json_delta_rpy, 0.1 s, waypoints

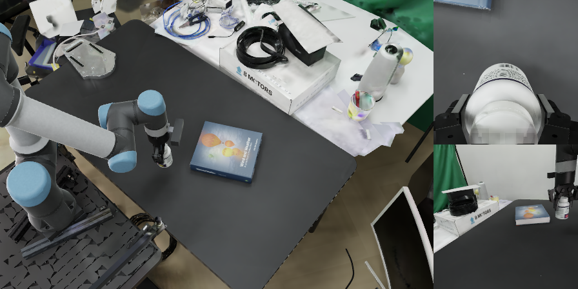R 387 -126 134, 0 0 -100, -82 -57 0, 53. Camera -21 -758 1310, 40 37 -84, 67 -74 -1

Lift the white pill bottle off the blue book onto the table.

{"arm": {"position": {"x": -38.5, "y": 17.7, "z": -46.0}, "rotation": {"roll": -0.2, "pitch": -0.3, "yaw": 0.0}, "grip": 0.47}}
